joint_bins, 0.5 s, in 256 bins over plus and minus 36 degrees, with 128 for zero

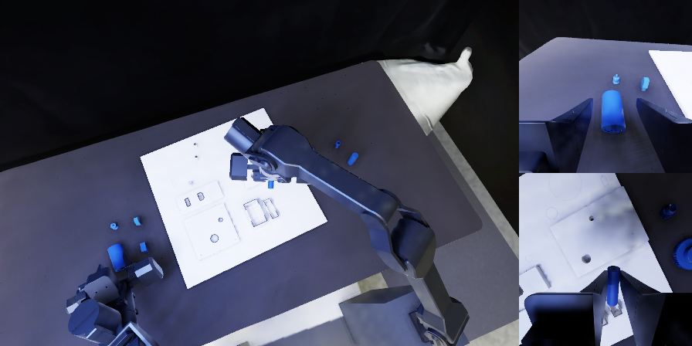R joints 31 133 124 -71 13 53, 440 -32 90, 25 -10 -96, -39 -92 0, 12. L joints 27 93 24 42 16 8, 367 381 60, 89 13 -44, 15 -99 0, 52. Camera 172 98 799, 36 -13 -92, -35 -94 0

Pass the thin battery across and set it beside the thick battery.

128 128 128 128 128 128 19 68 145 133 155 100 119 153
